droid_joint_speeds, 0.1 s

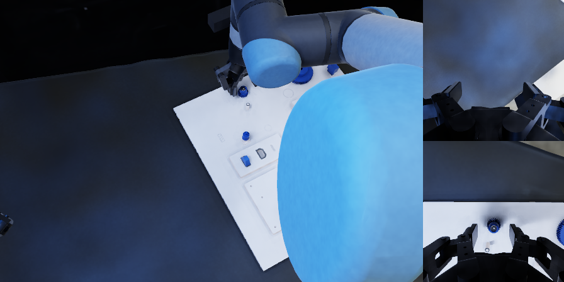R joints -185 -63 104 -130 -90 -20, 597 -168 45, 0 0 -100, 26 -96 0, 46. L joints -205 -116 115 -89 -91 19, 334 241 304, -1 -1 -100, -68 -73 1, 85. Camera 148 -1 748, 43 -9 -90, -21 -98 0

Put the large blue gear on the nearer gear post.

[-0.01, -0.05, -0.04, 0.10, 0.00, -0.01, 0.46, 0.00, 0.00, 0.00, 0.00, 0.00, 0.00, 0.00]
